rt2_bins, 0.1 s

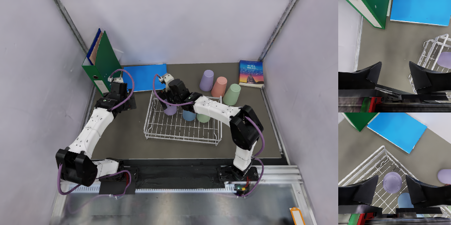R 379 50 152, 64 51 -57, 62 -78 1, 86. L 315 282 182, 65 21 -73, 25 -97 -6, 86. Camera -163 8 944, 49 4 -87, 0 -100 -4

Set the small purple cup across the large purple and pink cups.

0 128 128 126 128 128 128 2 128 128 128 128 128 128 0
